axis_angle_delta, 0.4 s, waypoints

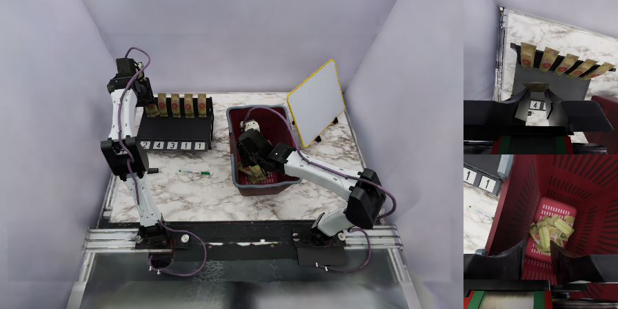R 283 -39 163, 67 23 -70, 35 -94 3, 52. L 524 378 212, 65 2 -76, 17 -98 12, 31. Camera -170 39 957, 50 -1 -87, -1 -100 0

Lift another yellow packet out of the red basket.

right position: -1.0 -2.1 -4.2; rotation: -0.65 0.07 0.75 19.0; gripper: 5.2
left position: 1.3 3.3 -4.7; rotation: 0.44 0.39 -0.81 15.6; gripper: 2.6
